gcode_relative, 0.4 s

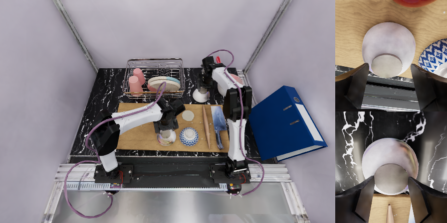R 513 -217 70, 40 1 -92, 0 -100 -1, 55. L 210 30 91, 25 6 -97, 23 -97 0, 71. Camera -121 11 854, 51 1 -86, 0 -100 -1

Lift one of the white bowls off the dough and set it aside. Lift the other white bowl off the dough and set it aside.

T1 G91 G1 X-0.1 Y-0.1 Z0.3 A0.0 B0.0 C0.0 S41.3
T2 G91 G1 X-0.3 Y-0.1 Z0.3 A-0.2 B-0.1 C0.0 S69.8
